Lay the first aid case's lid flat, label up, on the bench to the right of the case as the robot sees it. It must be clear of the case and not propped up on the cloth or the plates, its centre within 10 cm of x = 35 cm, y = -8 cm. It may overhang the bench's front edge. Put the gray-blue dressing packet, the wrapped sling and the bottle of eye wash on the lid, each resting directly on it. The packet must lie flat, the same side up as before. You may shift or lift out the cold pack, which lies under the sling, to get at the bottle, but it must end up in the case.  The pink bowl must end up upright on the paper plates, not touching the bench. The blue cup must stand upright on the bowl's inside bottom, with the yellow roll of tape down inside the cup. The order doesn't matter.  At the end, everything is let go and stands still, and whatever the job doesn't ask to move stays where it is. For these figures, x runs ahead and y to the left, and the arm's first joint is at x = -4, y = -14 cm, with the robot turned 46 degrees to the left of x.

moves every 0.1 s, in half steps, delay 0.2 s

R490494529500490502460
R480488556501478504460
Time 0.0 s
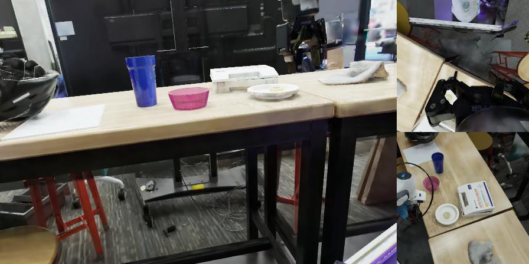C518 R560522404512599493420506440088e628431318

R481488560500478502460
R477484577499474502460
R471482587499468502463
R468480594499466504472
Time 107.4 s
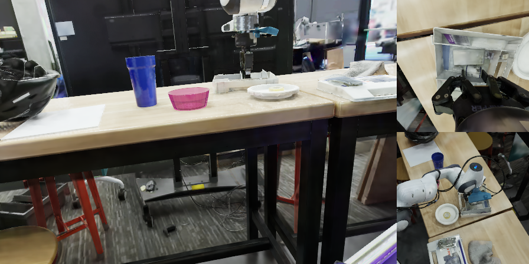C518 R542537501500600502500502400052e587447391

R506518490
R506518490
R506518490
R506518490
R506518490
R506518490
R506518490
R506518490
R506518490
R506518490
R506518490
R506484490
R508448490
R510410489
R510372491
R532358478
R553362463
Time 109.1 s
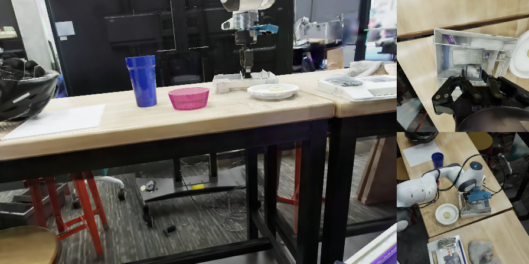C518 R542533500500600501500501400052e588446390

R574402446
R585442435
R593474423496496499490
R576488431496494501490
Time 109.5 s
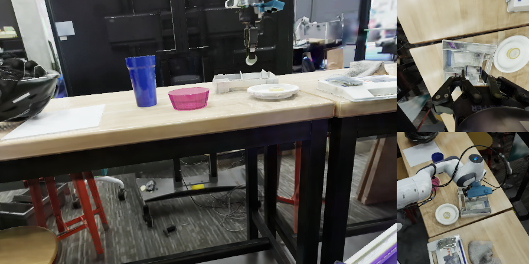C518 R547516498500600502499502400052e591441385

R574490431499492502490
R574490431500492502490
R584488427500490502490
R570486439501492504490
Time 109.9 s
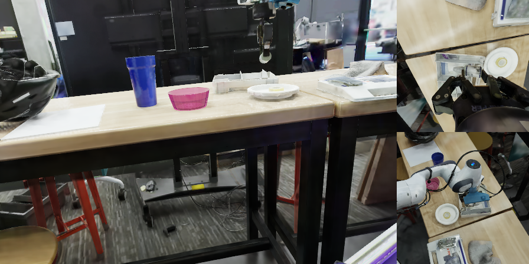C518 R558516490501600500498500400052e597435377

R571484436503492503490
R575486435503492503490
R582488430503490503490
R568486441503492505490
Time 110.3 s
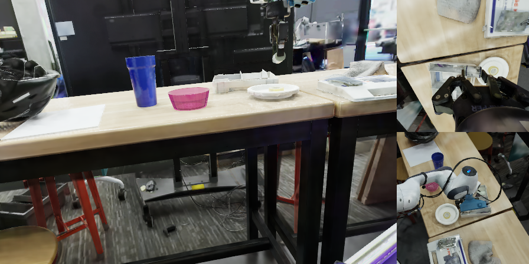C518 R568516482502600499498499400052e602431369

R570486439503492505490
R573486436503492505490
R581488432503490503490
R567486443503492503490
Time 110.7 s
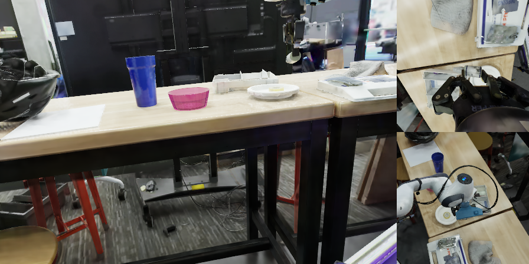C518 R577516474502600499499499400052e608428361

R568486441503492505490
R570486439503492505490
R579488434503492505490
R567488445505492505490
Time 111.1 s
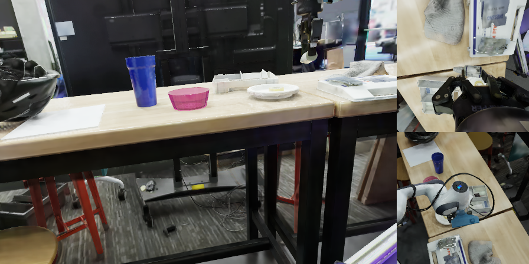C518 R586517467502600498500498400052e612426354

R567486443505492505490
R568488439505490505490
R577488435503490505490
R563488444503492505490
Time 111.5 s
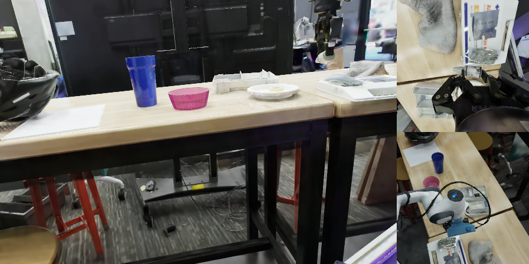C518 R596517460502600498501498400052e617426346

R565492444503492505490
R568498441503492505490
R573502436503492505490
R562500447505492505490
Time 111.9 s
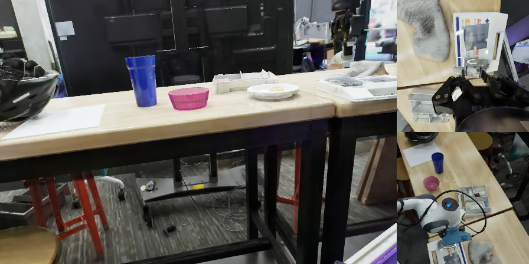C518 R606517452502600498502498400052e621426336

R544514459505492505490
R526524471505492505490
R518532479505492505490
R517532486503494505490
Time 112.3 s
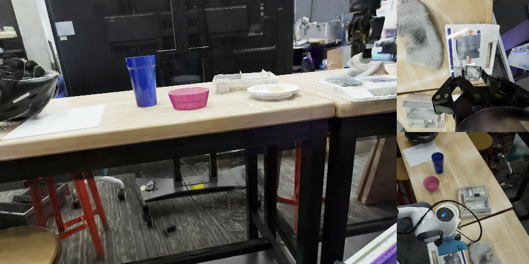C518 R615520445502600499503498400052e624427330

R518524488503494503490
R517516492503494503490
R514504497503494503490
R512502499503494503490
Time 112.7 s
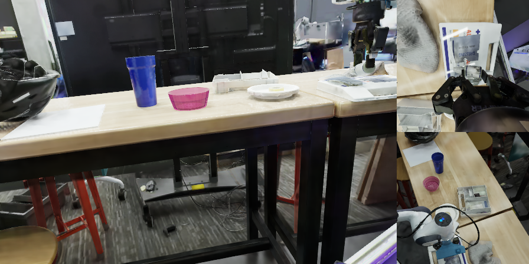C518 R616526443502600499503499400052e625427329

R512504499503494503490
R513508501503494503490
R513510501503494503490
R511508502503494503490
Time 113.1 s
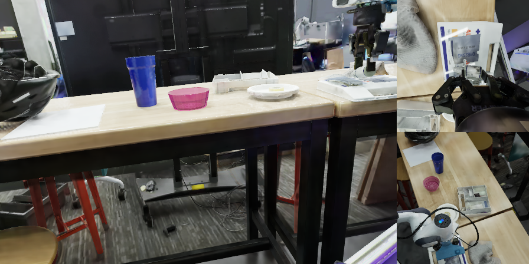C518 R616528442502600499504499400052e625427329

R511502504503494503490
R511498504503494503490
R511496504503496503490
R511496504503496503490
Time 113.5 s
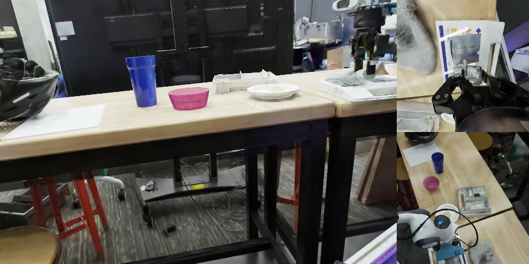C518 R616530442501600499504499400052e625427329

R511496504503496503490
R511496504503496503490
R511496502
R506496499
R501496498
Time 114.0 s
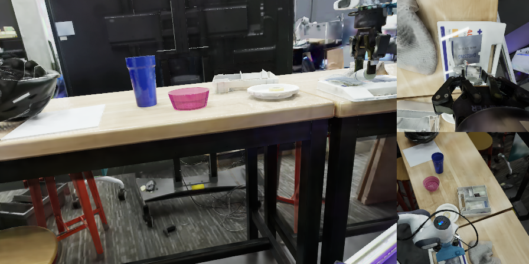C518 R617530442501600500505500400052e625427329

R497496497
R495496497
R495496497
R495496497
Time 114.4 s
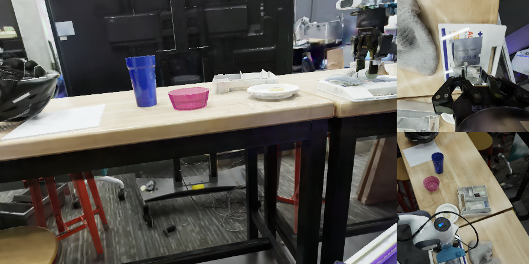C518 R618530443501600501506500400052e625428329

R496498499
hold
hold
hold
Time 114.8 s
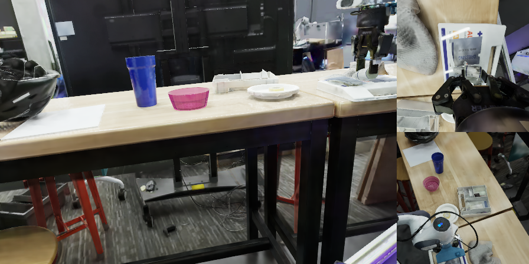C518 R618530442500600501506501400052e625428328

hold
R498500500498500500514
R500500500498500500514
R500500500498498500514
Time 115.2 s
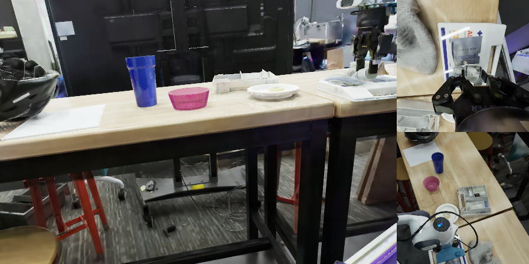C518 R618530442500600501505501400052e625428328

R500500500498498499508
hold
hold
hold
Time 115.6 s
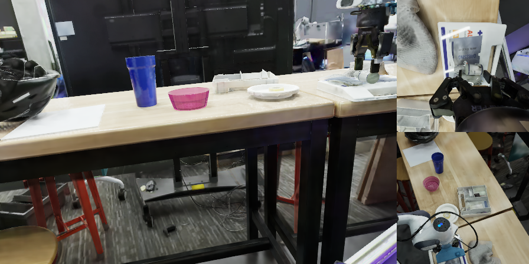C518 R617530442499600501506501400066e625428328

hold
hold
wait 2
R501466504500502500500
R499434504
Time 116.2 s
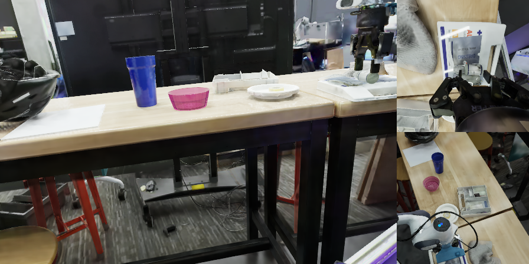C518 R617530442500600500506500400066e625428328

R471428509502516500494
R441434510502530500494
R438456506502530500495
R425478505500538500500
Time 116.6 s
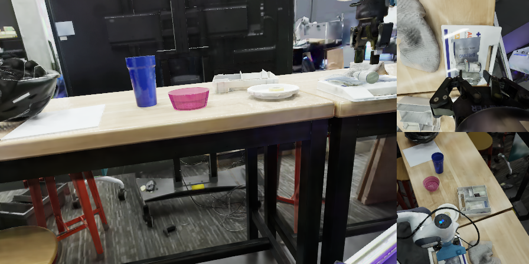C518 R616523443500600500504500400062e625428328

R420494508500544500500
R436502509500540500500
R429506514500542500500
R424508518500546500500
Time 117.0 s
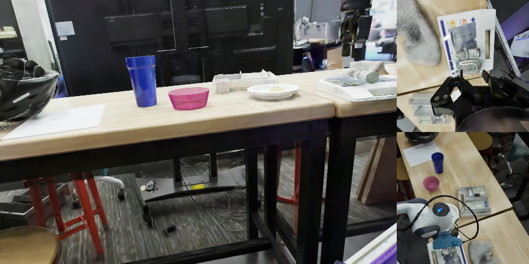C518 R605519444500600500489500401059e623427328

R435506519502540500500
R427506521502544500500
R421506524502548500500
R434506524504542501500
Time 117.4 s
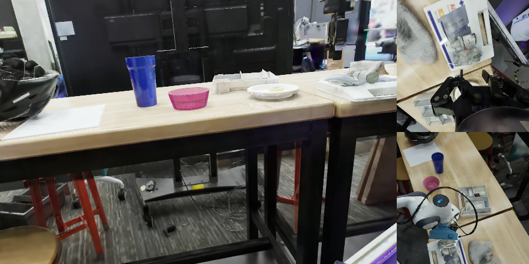C518 R594519445500600499471499404059e620427331

R428508527504542501500
R422510528504544501500
R426510527504540501500
R420516529504536499500
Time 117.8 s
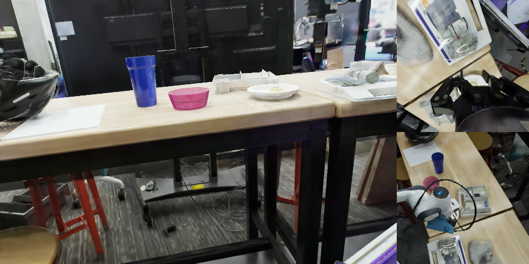C518 R585520446500600498457499410059e618426335

R419520529504530499500
R420522529504528501500
R430522527504524501500
R442522526502518501500
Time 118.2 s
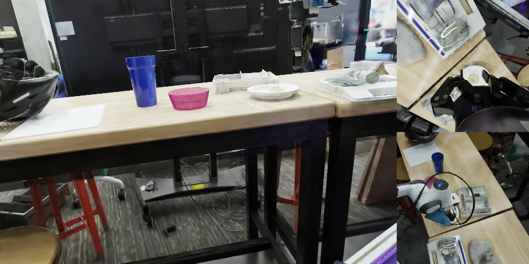C518 R572521448501600499443499418059e614425340

R452520523502514501500
R460516522504512501500
R466514520504510501500
R471512517505510503500
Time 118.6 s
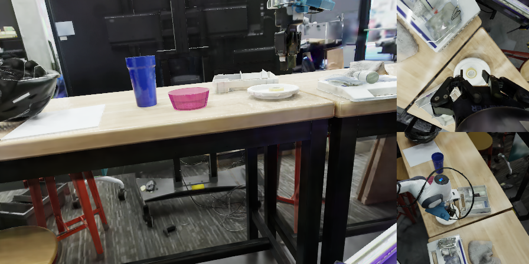C518 R565524450501600498439499421059e611425345

R475510516505508503500
R477510516505508503500
R477510516504508501500
R476510514504508501500
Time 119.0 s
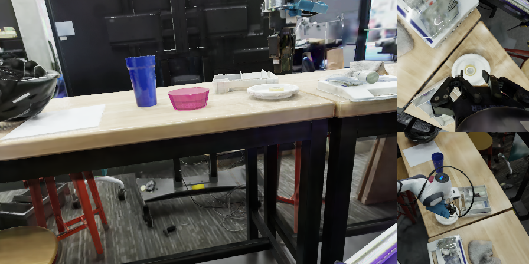C518 R560526451501600498438499421059e609426348

R482508512504508501500
R489506513504508501500
R493504512504510501500
R494504512505510503500
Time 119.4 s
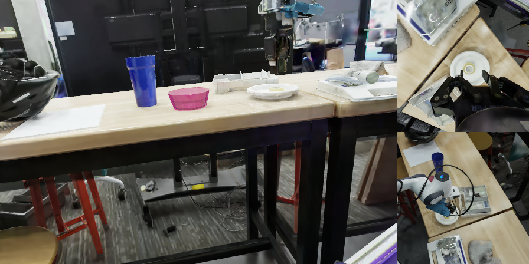C518 R558526451501600498438499421059e609426349

R496504511505508503500
R496504511505508503500
R497504507504506501500
R499504504
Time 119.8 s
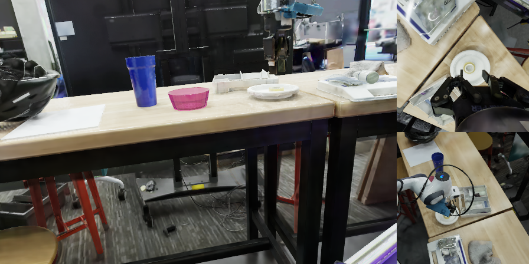C518 R557526452500600498437499422059e608426350

hold
R501502498
R503502497
R503502497
